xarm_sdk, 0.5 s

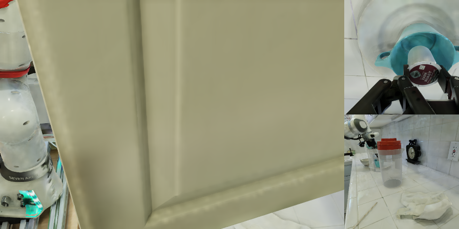R 573 299 96, 33 -1 -94, -1 100 -1, 43. Camera 285 -753 829, 10 75 -65, 99 -14 0
arm.set_servo_cartesian([573.4, 298.6, 95.7, -179.3, 19.4, -179.0])
arm.set_gripper_position(419)

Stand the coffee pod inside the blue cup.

arm.set_servo_cartesian([570.4, 300.0, 59.9, -180.0, 19.6, -180.3])
arm.set_gripper_position(29)
